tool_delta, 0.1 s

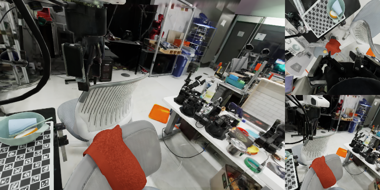R -101 156 296, 7 100 3, 3 -3 100, 78. Camera 594, 11 48 87, 98 -22 0

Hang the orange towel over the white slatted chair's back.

R476494527502502526491
